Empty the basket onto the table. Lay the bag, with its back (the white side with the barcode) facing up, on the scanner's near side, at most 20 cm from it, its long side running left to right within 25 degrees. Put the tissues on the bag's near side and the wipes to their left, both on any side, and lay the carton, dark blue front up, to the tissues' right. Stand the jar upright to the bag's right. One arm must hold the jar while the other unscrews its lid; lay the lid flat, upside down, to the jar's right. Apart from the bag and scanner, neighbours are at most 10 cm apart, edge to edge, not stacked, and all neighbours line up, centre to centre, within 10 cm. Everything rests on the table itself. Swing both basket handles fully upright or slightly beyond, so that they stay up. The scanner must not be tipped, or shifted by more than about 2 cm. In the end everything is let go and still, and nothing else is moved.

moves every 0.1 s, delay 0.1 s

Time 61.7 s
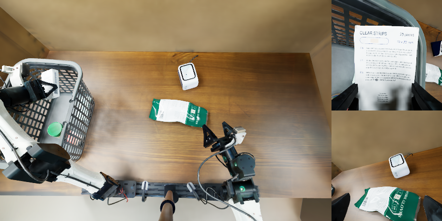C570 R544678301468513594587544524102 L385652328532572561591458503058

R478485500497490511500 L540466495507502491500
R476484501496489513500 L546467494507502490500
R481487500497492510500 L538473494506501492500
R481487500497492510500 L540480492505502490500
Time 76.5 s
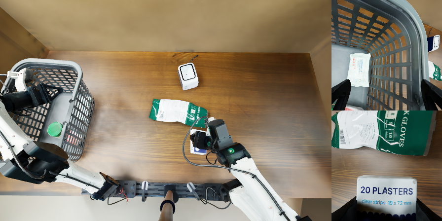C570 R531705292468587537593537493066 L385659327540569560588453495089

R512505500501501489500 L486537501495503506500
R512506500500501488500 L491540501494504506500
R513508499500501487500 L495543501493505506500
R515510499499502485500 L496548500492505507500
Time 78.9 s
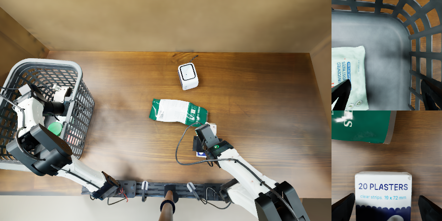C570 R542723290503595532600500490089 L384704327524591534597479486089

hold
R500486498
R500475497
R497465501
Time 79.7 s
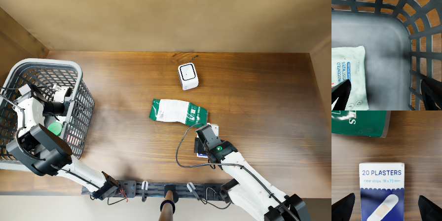C570 R543716286505595529599498490089 L384704327524591534597479486089

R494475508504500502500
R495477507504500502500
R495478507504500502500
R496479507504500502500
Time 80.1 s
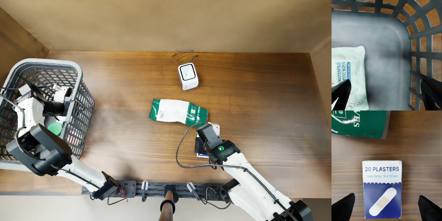C570 R543712286505595529599498490089 L384704327524591534597479486089

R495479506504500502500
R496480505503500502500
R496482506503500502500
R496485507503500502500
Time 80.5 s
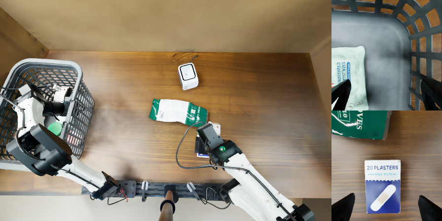C570 R543709286505595529599498490089 L384704327524591534597479486089

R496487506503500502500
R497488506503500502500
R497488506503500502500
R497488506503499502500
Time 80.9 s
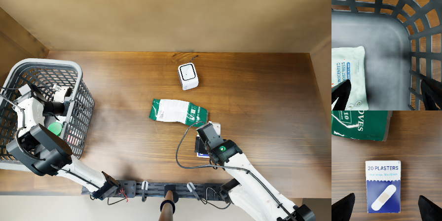C570 R542708286505595530599498489089 L384704327524591534597479486089

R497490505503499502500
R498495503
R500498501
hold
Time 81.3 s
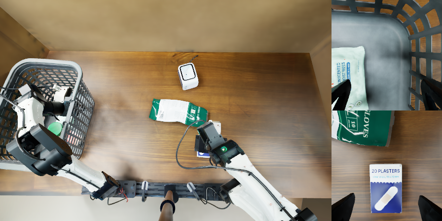C570 R542706288504594533599500489089 L384704327524591534597479486089

hold
L490500497498499504500
L479501495496497508500
L469501493494496511504
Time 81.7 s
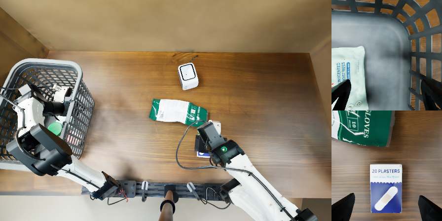C570 R542705288503594533600500490089 L383704327524591534597480486089

L461499492494496514505
L457497490493495516505
L455497488493495516500
L466500491494496513500
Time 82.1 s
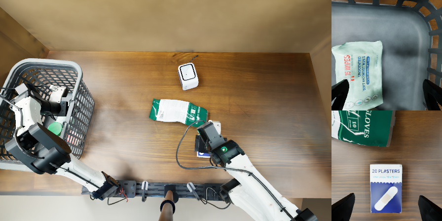C570 R542705288503594533600500491089 L375705326514594530599489490095

L477503493496497509500
L485509496497498506500
L489515497498499504500
L493521496497499502500
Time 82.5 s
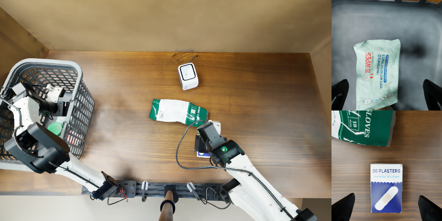C570 R541705288503594533600500491089 L369706327505595529600497492095

L497524493496499501500
L497518492496499501500
L497515493496499501500
L497514495497499502500
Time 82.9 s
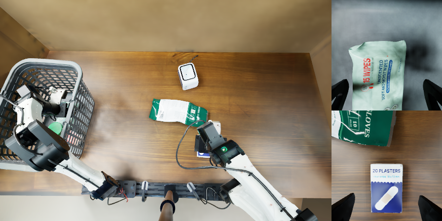C570 R541705288503594533600500491089 L369712327505596529600497492095

L497515494497499502500
L499514493496499501500
L497512495496499501500
L496511497497499501500
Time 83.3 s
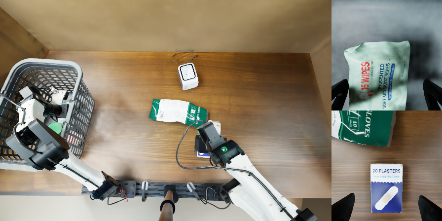C570 R541705288503594533600500491089 L369716328505596529600497492095

L495510498497499501500
L495507498498498502500
L494504498498498502500
L496504497497498501500
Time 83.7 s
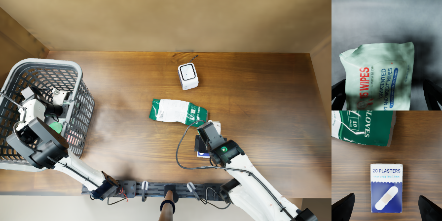C570 R541705288503594533600500491089 L368718328505596529600497492095

L497504496497499501500
L496504496497499501500
L496503496497498501500
L496503496497498501500
L497503496497499501500
L498503496
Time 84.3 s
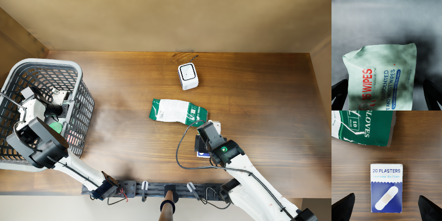C570 R541705288503594533600500491089 L368718328504596529600498492095

L498503497
L499502498
L500502498
L501502498
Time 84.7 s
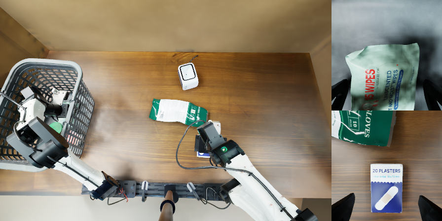C570 R541705288503594533600500491089 L367718328503596528600499492095

L501502498
L501502499
L501502499
L501502499
L501502499
L502502499
L501502499
L501502499500499499495
L501501499500499499495
L502502499500500499490
L502501499500500499490
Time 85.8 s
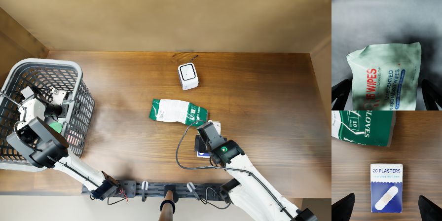C570 R541705288503594533600500491089 L367718328502596527600500492089

L503501499500500499490
L503501500501500499490
L504501500501500498490
L504501500501500498490
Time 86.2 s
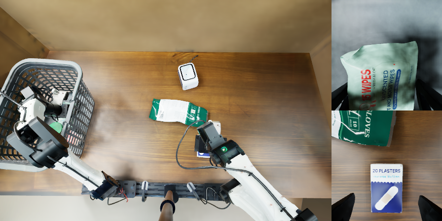C570 R541705288503594533600500491089 L366718328501596527600501493074

L505501500501500498490
L505501500501500498490
L505501500501500498490
L505501500501500498490
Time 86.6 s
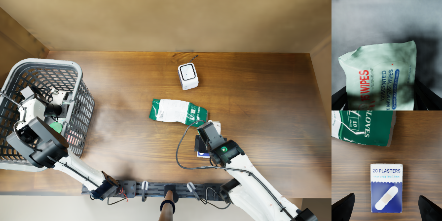C570 R541705288503594533600500491089 L366718328501596527600501493068

L505501500501500498495
L506501500501501498495
L506501500500501498495
L506501500501501498505
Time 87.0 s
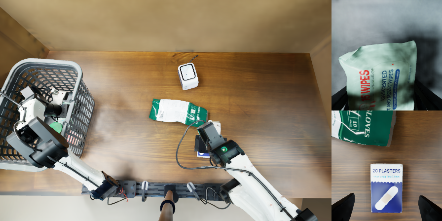C570 R541705288503594533600500491089 L366718328501596527600501493067

L505501500
L505501499
L505501500
L506501500
L505501500
L505501500
L505501500
L505501500
L506501500
L506501500
L505501500
L504486501
L504472503
L504450506502501501500
L497429515507502507500
L488433521510502511500
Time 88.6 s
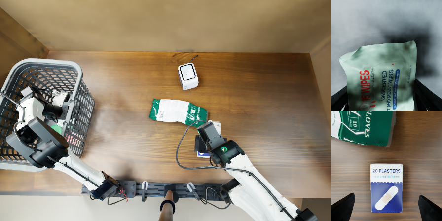C570 R541705288503594533600500491089 L370716324509598519599492494067

L490419521513503514500
L491430516512502513500
L494416515513502515500
L492428514512502514500
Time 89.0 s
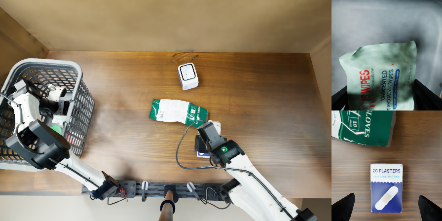C570 R541705288503594533600500491089 L371705326508597521599494492067

L496417511512502515500
L500407505512503516500
L498418505512502516500
L499411504514502518500
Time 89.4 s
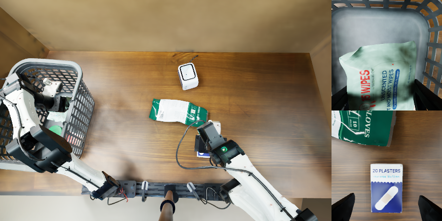C570 R541705288503594533600500491089 L374691326505597524599497490067

L505409498512502517500
L503423499511502515500
L506417497513502516500
L513413491512502516500
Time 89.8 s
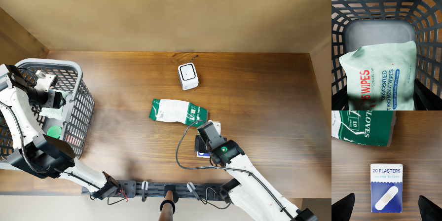C570 R541705288503594533600500491089 L377675325500596528599504488067

L510425493512502515500
L516421491514502517500
L525420484512502516500
L520432487511501514500
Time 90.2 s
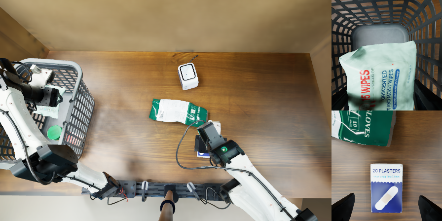C570 R541705288503594533600500491089 L383661321496595530599509486067

L521440489513500514500
L526451486511499512500
L534456482509499511500
L527462484508499509500
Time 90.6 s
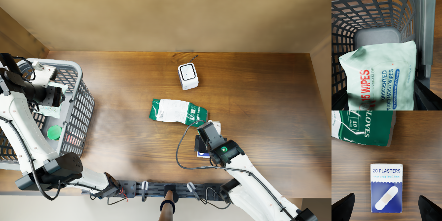C570 R541705288503594533600500491089 L392650319491593535598515484067

L526470483507498508500
L530479483506498507500
L537482482505498507500
L526478485508498507500
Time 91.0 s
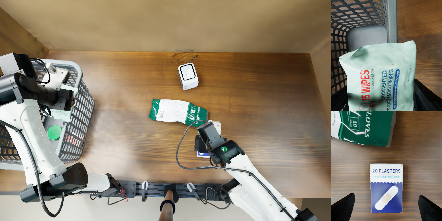C570 R541705288503594533600500491089 L404649315491594534597516482067

L523481485508497506500
L525487485507497506500
L532491486507497505500
L522487489509497505500
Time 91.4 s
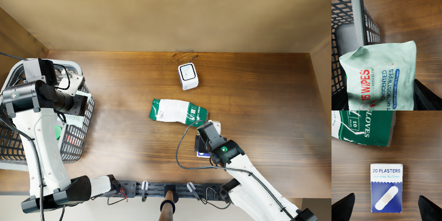C570 R541705288503594533600500491089 L415651310491595531597516480067

L519490490509496505500
L521495490509496504500
L527500489508497503500
L518494491509496503500
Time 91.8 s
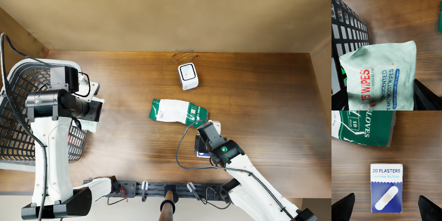C570 R541705288503594533600500491089 L426656307491595529597515479067

L516495492510496503500
L518499493510496502500
L523504491509497501500
L516498495509496501500
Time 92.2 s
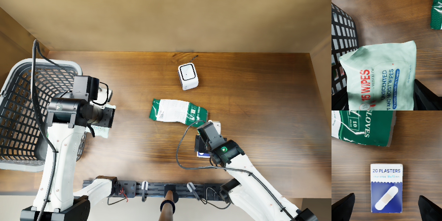C570 R541705288503594533600500491089 L435663303492596527597514479067

L515499496510496501500
L517503497510496500500
L522508494509497499500
L515501497510497500500
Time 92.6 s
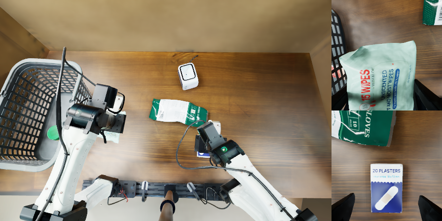C570 R541705288503594533600500491089 L443671300493597525597513479067

L515501498510497499500
L517504499510497499500
L521509498509497498500
L515503501510497498500
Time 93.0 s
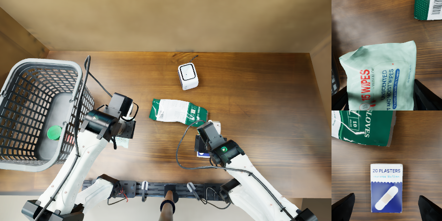C570 R541705288503594533600500491089 L451680296494597524597511479067

L515503502510497498500
L518506502510497497500
L522511500509498497500
L516504502509497497500
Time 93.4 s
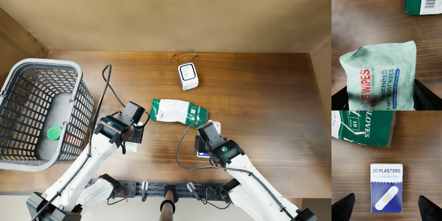C570 R541705288503594533600500491089 L458688293496597523597509479067

L516506503508497497500
L520511505508497496500
L523517503507498496500
L517510503506498497500
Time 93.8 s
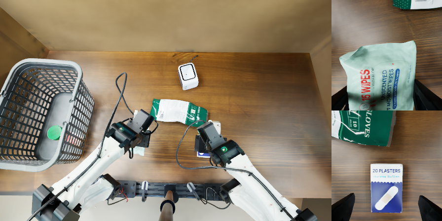C570 R541705288503594533600500491089 L464697291498597523598507480067

L517511504506498497500
L520514506507499495500
L523521504506499495500
L517513504505499496500
